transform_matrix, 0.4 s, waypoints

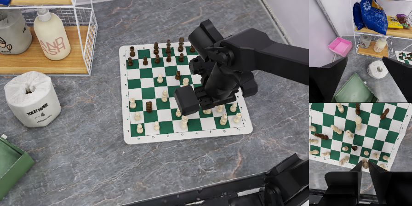R 251 -220 70, 17 3 -99, 13 -99 0, 11. L 354 306 293, 77 0 -64, 0 -100 0, 86. Camera -125 3 712, 53 -12 -84, -21 -98 1
right matrix: 0.978 0.125 0.168 0.251 0.123 -0.992 0.025 -0.220 0.170 -0.004 -0.985 0.070; gripper: 0.011
left matrix: 0.641 0.002 0.768 0.354 -0.001 -1.000 0.004 0.306 0.768 -0.003 -0.641 0.293; gripper: 0.086

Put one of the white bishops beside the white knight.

right matrix: 0.982 0.065 0.178 0.232 0.064 -0.998 0.015 -0.224 0.178 -0.003 -0.984 0.060; gripper: 0.000
left matrix: 0.640 0.001 0.768 0.354 -0.001 -1.000 0.003 0.305 0.768 -0.003 -0.640 0.293
